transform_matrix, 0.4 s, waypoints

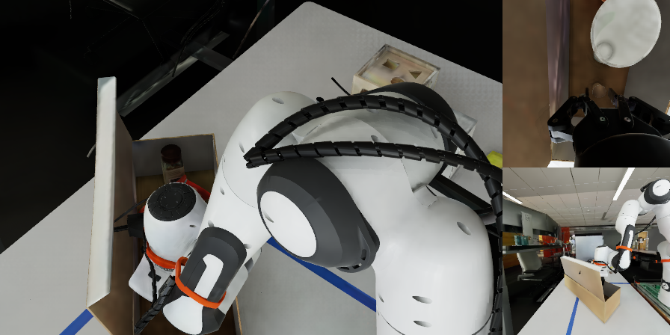R 459 -58 68, 9 -5 -99, -67 -74 -2, 50. Camera 3 344 1132, 39 -53 -76, -80 -59 0
matrix: 0.734 -0.673 0.090 0.459 -0.671 -0.739 -0.054 -0.058 0.103 -0.021 -0.994 0.068; gripper: 0.050

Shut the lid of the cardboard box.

matrix: 0.738 -0.671 0.070 0.451 -0.668 -0.741 -0.063 -0.074 0.094 -0.001 -0.996 0.194; gripper: 0.010
